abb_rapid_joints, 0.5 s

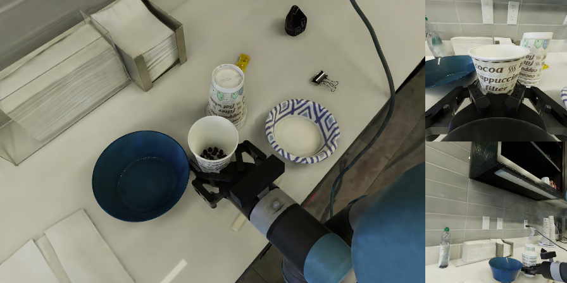R joints -187 -47 136 -253 -84 -2, 578 93 34, 96 0 -27, 0 -100 0, 73. Camera 391 230 548, 35 -28 -89, -64 -77 -2
MoveAbsJ [-186.9,-46.9,135.6,-252.6,-83.6,-1.8], vmax, fine, tool0;
g_MoveTo 73.0;

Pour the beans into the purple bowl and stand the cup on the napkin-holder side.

MoveAbsJ [-186.8,-46.6,135.1,-252.4,-83.6,-1.8], vmax, fine, tool0;
g_MoveTo 63.0;
